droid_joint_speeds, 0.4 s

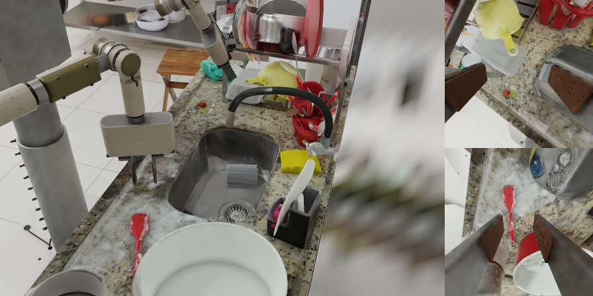R joints 6 61 -92 -85 -93 129, 498 -226 198, 0 0 -100, 91 42 0, 40. L joints -2 59 -103 -67 107 -93, 530 327 215, 29 39 -87, 45 -86 -23, 84. Camera 921 -913 912, -25 74 -62, 95 32 0

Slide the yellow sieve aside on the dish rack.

[0.00, 0.00, 0.00, 0.00, 0.00, 0.00, 0.52, 0.48, 0.31, 0.29, 0.94, 0.36, -0.32, 0.00]
